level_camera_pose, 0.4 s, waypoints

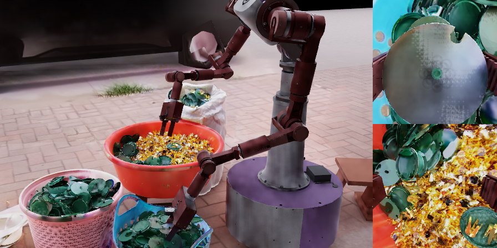R -102 774 1981, -23 87 -43, -44 30 85, 92. L -67 927 1369, -49 87 -5, -10 0 100, 76. Camera 1284, 0 34 94, 100 0 0
R475694745477587457456530585092 L483732592451587495490500600076

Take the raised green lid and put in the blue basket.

R482707761471589465422499562092 L484732592451587496490499599063
